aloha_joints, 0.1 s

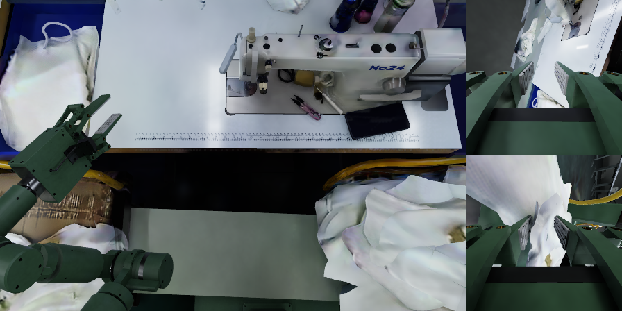R joints 135 -31 50 38 100 -117 -47, 207 -631 236, -29 68 -67, -26 62 74, 38. L joints -130 -103 83 -136 -9 118 80, 564 388 553, 83 -30 -47, -55 -28 -79, 38. Camera 289 130 1182, 27 0 -96, 0 -100 0
[-2.273, -1.798, 1.455, -2.380, -0.148, 2.054, 1.390, 0.44, 2.357, -0.542, 0.880, 0.671, 1.749, -2.035, -0.816, 0.44]

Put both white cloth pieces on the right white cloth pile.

[-2.273, -1.798, 1.455, -2.380, -0.148, 2.054, 1.390, 0.45, 2.534, -0.563, 0.819, 0.504, 1.659, -2.132, -0.895, 0.45]
